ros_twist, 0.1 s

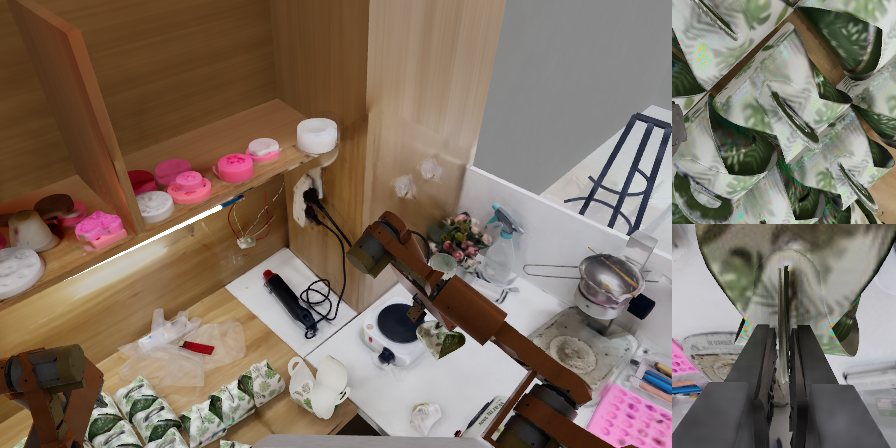R 638 -174 173, 7 -42 -91, 87 47 -15, 4. L 432 453 110, 24 2 -97, 97 -2 24, 84. Camera 5 18 944, 77 2 -64, 2 -100 0

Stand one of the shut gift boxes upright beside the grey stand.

right_twist: {linear: {x: 0.014, y: -0.214, z: -0.066}, angular: {x: 0.00, y: 0.07, z: -1.06}}
right_gripper: {position: 0.001}
left_twist: {linear: {x: 0.000, y: 0.000, z: 0.000}, angular: {x: 0.00, y: 0.00, z: 0.00}}
left_gripper: {position: 0.084}
